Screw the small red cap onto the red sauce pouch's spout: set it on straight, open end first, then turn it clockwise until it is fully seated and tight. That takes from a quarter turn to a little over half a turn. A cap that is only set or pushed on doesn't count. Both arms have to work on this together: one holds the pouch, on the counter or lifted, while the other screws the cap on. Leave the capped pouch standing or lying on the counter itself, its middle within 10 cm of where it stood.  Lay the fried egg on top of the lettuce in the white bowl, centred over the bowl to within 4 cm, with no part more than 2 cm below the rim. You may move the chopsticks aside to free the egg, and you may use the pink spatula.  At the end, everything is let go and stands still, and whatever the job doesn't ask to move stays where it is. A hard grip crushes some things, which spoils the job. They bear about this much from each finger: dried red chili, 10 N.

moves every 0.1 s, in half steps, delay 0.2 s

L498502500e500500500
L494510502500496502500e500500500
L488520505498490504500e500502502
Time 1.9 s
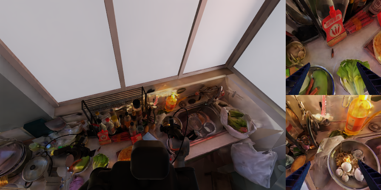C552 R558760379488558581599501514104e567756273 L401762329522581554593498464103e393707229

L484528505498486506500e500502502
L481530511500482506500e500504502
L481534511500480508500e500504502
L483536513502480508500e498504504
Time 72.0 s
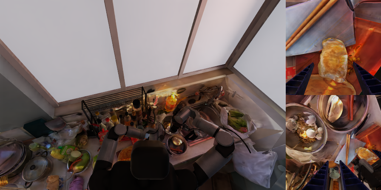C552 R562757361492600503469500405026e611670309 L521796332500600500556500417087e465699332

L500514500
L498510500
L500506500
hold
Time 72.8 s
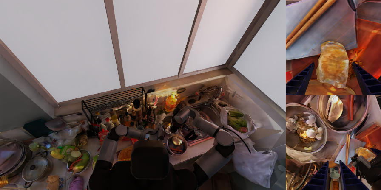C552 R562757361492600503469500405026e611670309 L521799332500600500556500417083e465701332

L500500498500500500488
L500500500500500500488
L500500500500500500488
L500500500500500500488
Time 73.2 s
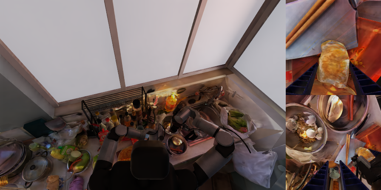C552 R562757361492600503469500405026e611670309 L521800332500600500556500417068e465701332

L500500500500500500494
L500500500500500500494
L500494500500500500494
L500490500500500500504
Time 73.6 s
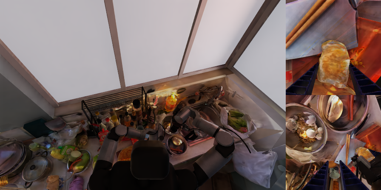C552 R562757361492600503469500405026e611670309 L521800332500600500556500417066e465701332

L498476500
L494466500
L476458499500496500500
L458454494500494500500
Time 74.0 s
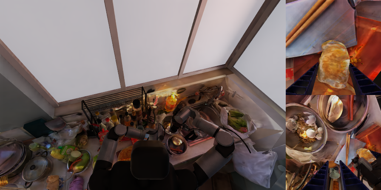C552 R562757361492600503469500405026e611670309 L520797332500600500556500417066e463699333

L440450491502494500500
L431448486500494500500
L425448486500494500500
L427448486500494500500
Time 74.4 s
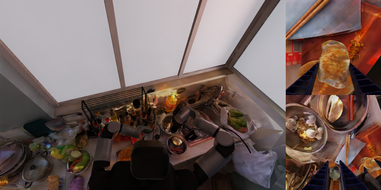C552 R562757361492600503469500405026e611670309 L510788330500600500560500420066e453692334

L431450486500494500500
L433452489500492498500
L450466491
L468476492
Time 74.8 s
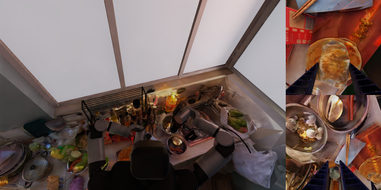C552 R562757361492600503469500405026e611670309 L495778328500600500565500424066e438684334

L486488495
L496494500
hold
hold
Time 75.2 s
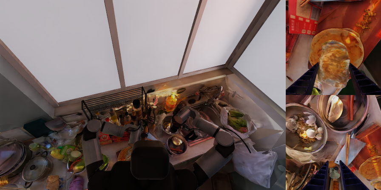C552 R562757361492600503469500405026e611670309 L489774327500600499566499425066e430681332

L494500504502498500500e496498498
L475502511502496500500e478496493
L447508519500492500500e451496483
L419514522500488500500e427496470
L397520517500484500500e410494457
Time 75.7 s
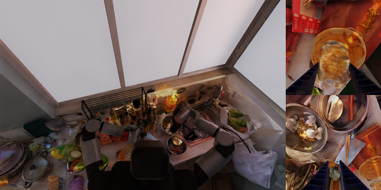C552 R562757361492600503469500405026e611670309 L486774329500600500567500426066e427680330

L382522506498484500500e403492443
L368522495498482500500e398488427
L361520481498480500500e400484411
L362518463498480502500e409482399
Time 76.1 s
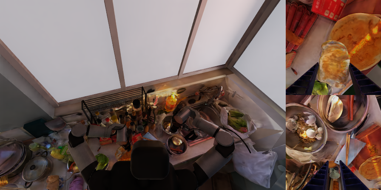C552 R562757361492600503469500405026e611670309 L464777332501600501575500433066e409678320

L370516449498480502500e421480392
L385512438498480500500e436478389
L399508435498482500500e450476389
L417504436498484500500e465478400
